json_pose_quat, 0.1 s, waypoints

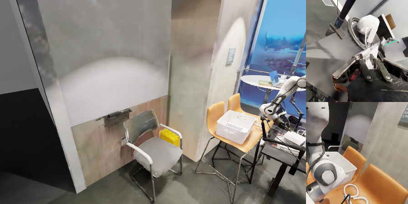R 226 -152 53, -87 -3 -49, -42 56 71, 28. Camera 144 1766 990, 69 -58 -42, -64 -76 0
{"arm": {"position": [0.226, -0.152, 0.053], "rotation": [0.450, 0.409, -0.761, -0.224], "gripper": 0.028}}

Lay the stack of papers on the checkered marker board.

{"arm": {"position": [0.226, -0.151, 0.053], "rotation": [0.447, 0.409, -0.762, -0.228], "gripper": 0.000}}
